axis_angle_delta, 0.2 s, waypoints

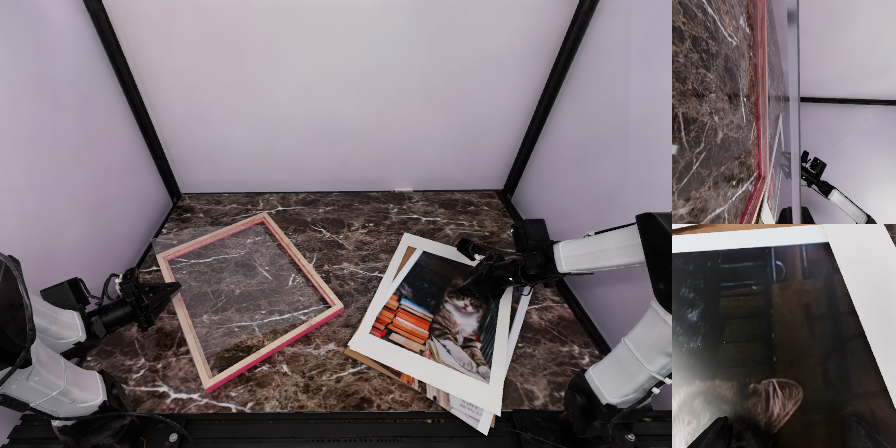R 334 -312 22, 42 48 -77, 75 -66 0, 70. L 260 374 102, 67 -73 -12, 11 -7 99, 2. Camera -177 16 671, 75 1 -66, 0 -100 -1

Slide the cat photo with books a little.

right position: -0.2 0.0 -0.5; rotation: 0.07 0.99 0.12 0.6; gripper: 7.0
left position: 0.2 -0.2 -0.5; rotation: 0.82 -0.29 0.49 1.8; gripper: 0.0
